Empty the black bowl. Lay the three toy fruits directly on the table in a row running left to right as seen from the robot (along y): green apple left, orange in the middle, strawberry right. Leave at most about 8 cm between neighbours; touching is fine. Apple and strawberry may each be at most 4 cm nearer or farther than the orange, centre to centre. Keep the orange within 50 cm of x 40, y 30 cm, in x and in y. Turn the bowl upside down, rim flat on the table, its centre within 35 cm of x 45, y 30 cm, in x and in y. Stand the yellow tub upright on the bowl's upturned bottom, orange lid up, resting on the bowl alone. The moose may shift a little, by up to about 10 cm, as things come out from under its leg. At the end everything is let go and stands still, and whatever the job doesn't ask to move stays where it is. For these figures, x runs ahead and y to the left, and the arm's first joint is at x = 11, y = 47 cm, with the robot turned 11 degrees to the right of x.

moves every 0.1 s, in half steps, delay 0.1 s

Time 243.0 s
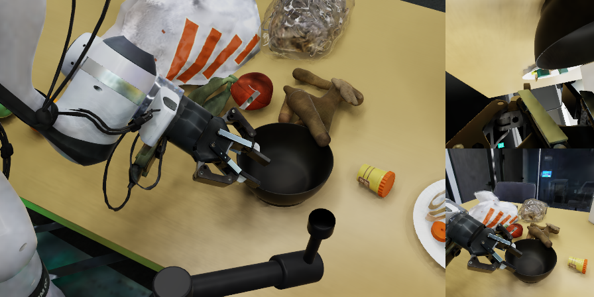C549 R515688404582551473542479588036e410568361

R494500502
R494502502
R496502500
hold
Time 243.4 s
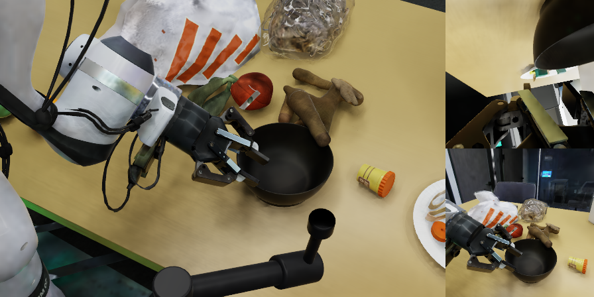C549 R515688405583550474540480589036e410568361

hold
hold
hold
hold
R512520495
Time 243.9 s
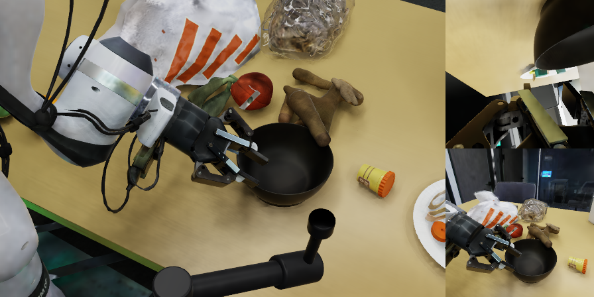C549 R515688405583550474540480589036e410568361

R522540494
R531556492
R535568489
R539566491498504506500
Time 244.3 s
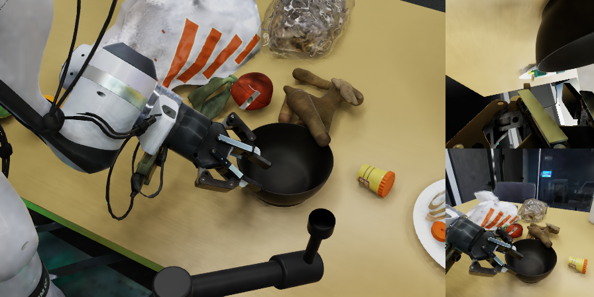C549 R516691403584549475539479590036e413568362

R544558497500504506500
R544550499
R544546499
R534538499
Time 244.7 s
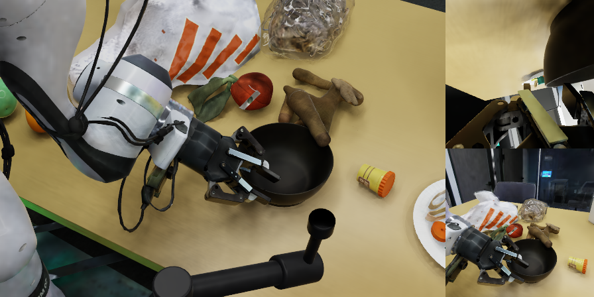C549 R520697402583549475539479590036e421568367

R524530502
R517522509
R511516511
R511514511500500500464
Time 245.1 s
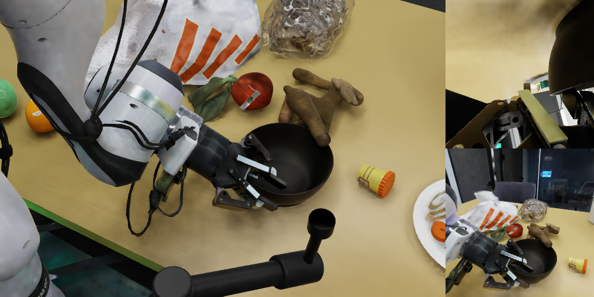C549 R523699401582550474540480589036e426568369

R511514509500500500464
R511512507498500500467
R508510503500500500476
R504506502500502500484
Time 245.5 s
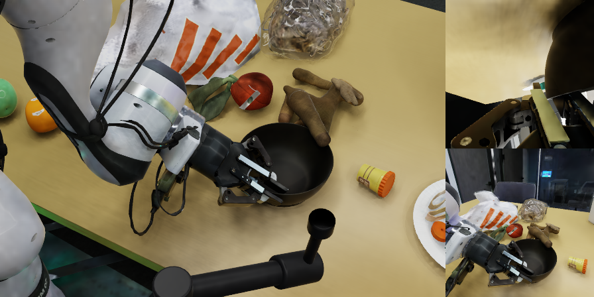C549 R524700402582550474540480589011e428569370

R502504500502502500492
R498504498502502500492
R496504498502502500493
R496492500493500511493
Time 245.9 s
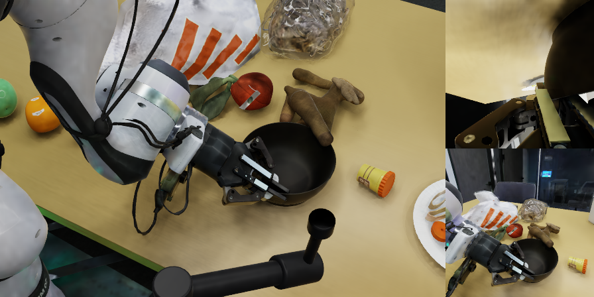C549 R525700402583550474540480589007e429569370

R498478502483500519493
R500464504474500532493
R503452508467498541493
R492448499469498542493
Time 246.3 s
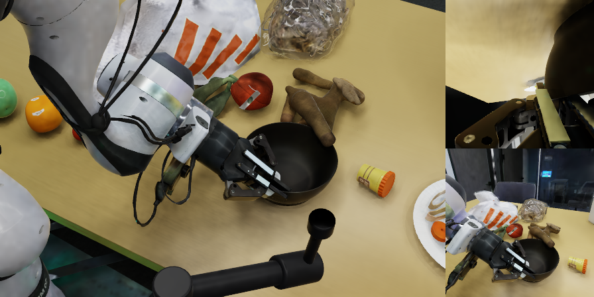C549 R525699402578554468543490590007e429569369

R479450488471496540493
R453458465480494530493
R434464447487494519493
R431460437493494511493
